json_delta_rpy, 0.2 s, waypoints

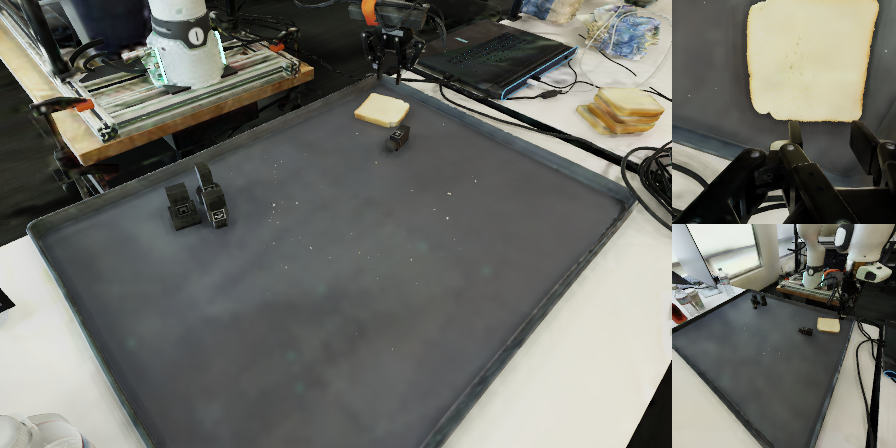R 347 293 55, 2 0 -100, -92 -38 -2, 42. Camera 893 -380 466, -50 48 -72, 67 74 3

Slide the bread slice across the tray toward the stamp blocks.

{"arm": {"position": {"x": 1.1, "y": 20.4, "z": -4.9}, "rotation": {"roll": -0.6, "pitch": 0.7, "yaw": -0.9}, "grip": 0.46}}
